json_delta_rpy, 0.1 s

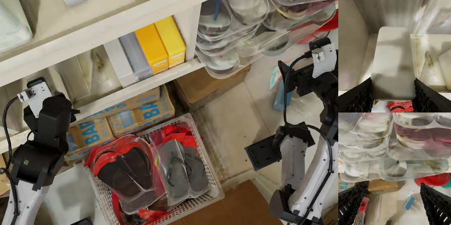R 191 -416 650, 83 0 -55, -1 -100 -1, 94. L 347 190 631, 76 2 -65, 1 -100 -2, 52. Camera 56 -10 1558, 15 -6 -99, -40 -92 0

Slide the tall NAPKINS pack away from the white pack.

{"left": {"position": {"x": 0.0, "y": 3.2, "z": -0.4}, "grip": 0.12}}
